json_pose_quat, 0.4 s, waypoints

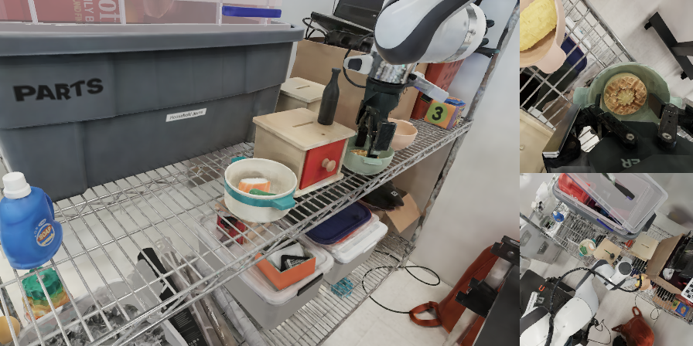R 672 -248 35, 0 1 -100, -77 64 0, 78. Camera 357 382 353, 61 -60 -51, -65 -75 10
{"arm": {"position": [0.672, -0.248, 0.035], "rotation": [0.003, -0.423, 0.906, 0.002], "gripper": 0.078}}

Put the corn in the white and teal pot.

{"arm": {"position": [0.663, -0.254, 0.095], "rotation": [0.013, -0.371, 0.929, 0.000], "gripper": 0.079}}
